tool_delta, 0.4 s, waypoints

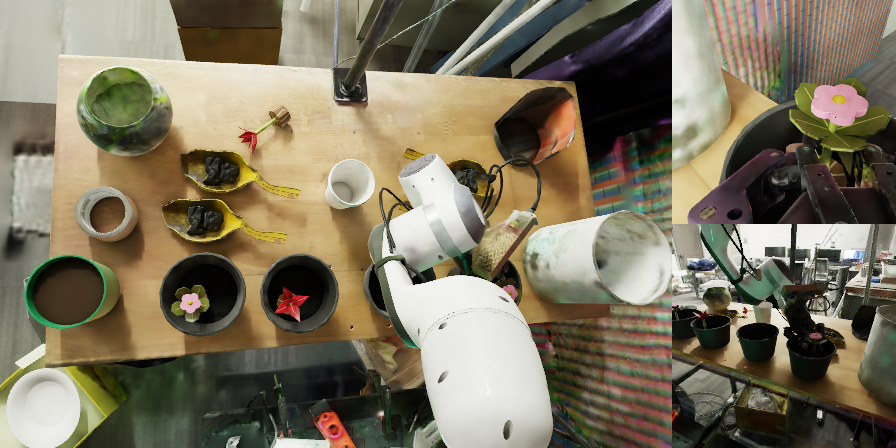R 494 756 -4, 66 42 -62, -68 0 -73, 20. Camera 842, 20 97 16, 98 -21 0

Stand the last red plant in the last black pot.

R500500483500500500499
